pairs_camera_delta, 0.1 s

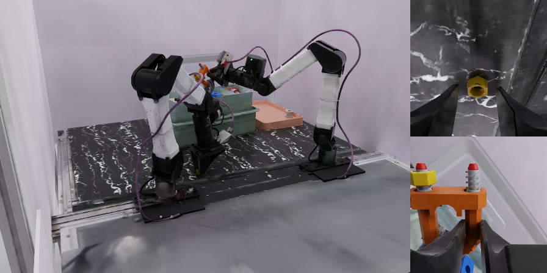R 21 -258 1425, -90 -33 30, 40 -89 21, 17. L -16 112 1246, 16 88 44, 45 33 -83, 43. Camera 583, 0 -93 -37

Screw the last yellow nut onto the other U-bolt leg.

R: position x=+0 y=+0 z=+0 grip=-17 | L: position x=+1 y=+4 z=+1 rotation rx=-0.5 ry=+0.1 rz=+0.4 grip=+1
